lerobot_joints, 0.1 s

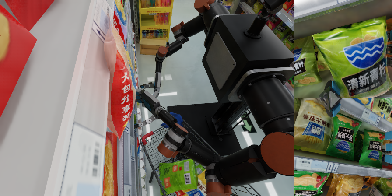R joints 130 -68 -141 -72 -64 -46 10, 456 -186 -380, 99 -10 -9, -13 -93 -33, 138, tips -101 -35 149, -161 -197 129, -134 -217 126, -104 -234 124. L joints -111 -87 -70 101 -53 -60 -57, 533 148 -154, 89 43 -13, 45 -86 23, 115, tips -103 37 147, -142 183 139, -108 191 140, -74 199 139. Camera 484 542 583, -5 -56 -83, -100 9 0
{"right_j1.pos": 130.3, "right_j2.pos": -67.8, "right_j3.pos": -141.2, "right_j4.pos": -71.9, "right_j5.pos": -63.8, "right_j6.pos": -45.8, "right_j7.pos": 10.0, "right_grip.pos": 97, "right_thumb_x.pos": -101.3, "right_thumb_y.pos": -35.4, "right_thumb_z.pos": 149.2, "right_index_x.pos": -161.2, "right_index_y.pos": -197.0, "right_index_z.pos": 129.4, "right_middle_x.pos": -133.6, "right_middle_y.pos": -217.4, "right_middle_z.pos": 125.9, "right_ring_x.pos": -103.6, "right_ring_y.pos": -234.3, "right_ring_z.pos": 124.5, "left_j1.pos": -110.8, "left_j2.pos": -87.2, "left_j3.pos": -70.3, "left_j4.pos": 101.3, "left_j5.pos": -52.7, "left_j6.pos": -59.6, "left_j7.pos": -56.5, "left_grip.pos": 79, "left_thumb_x.pos": -102.6, "left_thumb_y.pos": 36.5, "left_thumb_z.pos": 147.0, "left_index_x.pos": -142.3, "left_index_y.pos": 182.5, "left_index_z.pos": 138.7, "left_middle_x.pos": -107.8, "left_middle_y.pos": 190.6, "left_middle_z.pos": 140.0, "left_ring_x.pos": -74.5, "left_ring_y.pos": 198.8, "left_ring_z.pos": 139.0}

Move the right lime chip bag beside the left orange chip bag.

{"right_j1.pos": 130.3, "right_j2.pos": -67.8, "right_j3.pos": -141.2, "right_j4.pos": -71.9, "right_j5.pos": -63.8, "right_j6.pos": -45.8, "right_j7.pos": 10.0, "right_grip.pos": 99, "right_thumb_x.pos": -101.2, "right_thumb_y.pos": -36.0, "right_thumb_z.pos": 149.0, "right_index_x.pos": -160.7, "right_index_y.pos": -196.3, "right_index_z.pos": 129.9, "right_middle_x.pos": -133.1, "right_middle_y.pos": -216.7, "right_middle_z.pos": 126.4, "right_ring_x.pos": -103.1, "right_ring_y.pos": -233.5, "right_ring_z.pos": 125.0, "left_j1.pos": -111.2, "left_j2.pos": -86.8, "left_j3.pos": -69.5, "left_j4.pos": 100.9, "left_j5.pos": -52.7, "left_j6.pos": -58.9, "left_j7.pos": -56.7, "left_grip.pos": 66, "left_thumb_x.pos": -102.6, "left_thumb_y.pos": 36.9, "left_thumb_z.pos": 147.0, "left_index_x.pos": -142.4, "left_index_y.pos": 182.7, "left_index_z.pos": 138.7, "left_middle_x.pos": -108.1, "left_middle_y.pos": 191.0, "left_middle_z.pos": 139.9, "left_ring_x.pos": -74.6, "left_ring_y.pos": 198.9, "left_ring_z.pos": 139.0}
